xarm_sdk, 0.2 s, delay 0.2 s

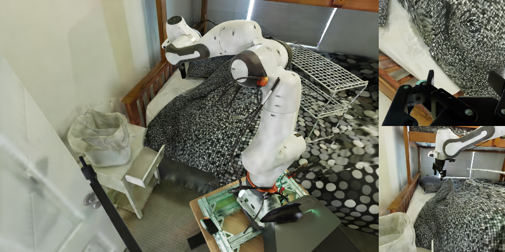R 688 90 327, 26 -20 -94, -94 18 -30, 88. Camera -297 464 970, 64 -27 -72, -39 -92 0
arm.set_servo_cartesian([687.6, 89.9, 326.9, -162.5, -8.0, -103.3])
arm.set_gripper_position(846)

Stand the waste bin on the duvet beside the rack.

arm.set_servo_cartesian([660.6, 286.4, 325.7, -165.8, 0.1, -105.6])
